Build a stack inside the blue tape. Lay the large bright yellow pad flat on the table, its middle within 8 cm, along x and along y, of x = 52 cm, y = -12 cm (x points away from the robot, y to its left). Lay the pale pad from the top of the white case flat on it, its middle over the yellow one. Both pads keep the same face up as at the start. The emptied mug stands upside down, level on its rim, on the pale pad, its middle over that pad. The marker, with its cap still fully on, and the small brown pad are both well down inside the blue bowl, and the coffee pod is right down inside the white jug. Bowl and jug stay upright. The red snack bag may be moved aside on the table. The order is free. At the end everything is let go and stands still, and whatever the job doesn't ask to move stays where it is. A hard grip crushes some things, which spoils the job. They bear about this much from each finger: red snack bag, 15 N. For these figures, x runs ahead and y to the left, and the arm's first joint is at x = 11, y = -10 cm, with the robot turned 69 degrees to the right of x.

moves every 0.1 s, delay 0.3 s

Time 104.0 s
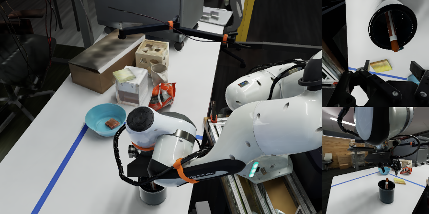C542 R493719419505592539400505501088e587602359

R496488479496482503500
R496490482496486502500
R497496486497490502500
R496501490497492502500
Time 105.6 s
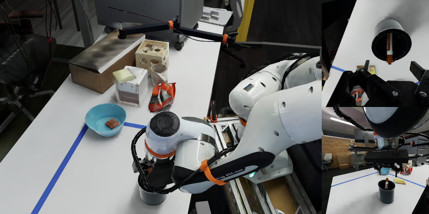C542 R494719410491594534404502471088e597595366

R495498498
R497499500
R498499501
R499499502
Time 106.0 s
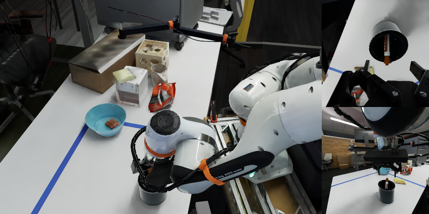C542 R492719408490594532405500469088e596595366

hold
hold
hold
hold
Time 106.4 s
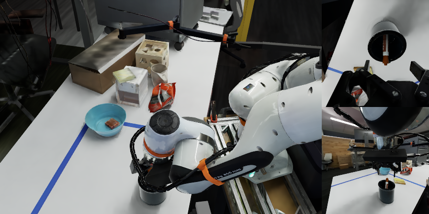C542 R492719408489594532405500469088e596595366

hold
hold
hold
R501503500500500499460
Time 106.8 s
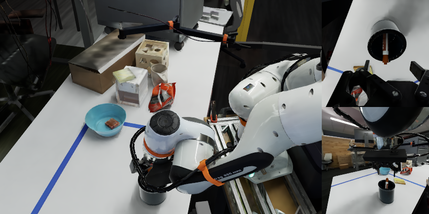C542 R491719409489594533405499469088e597596366

R501506500500500499460
R500509501500501499460
R499510501499501500460
R497510501499501500467
R497510501499500500477
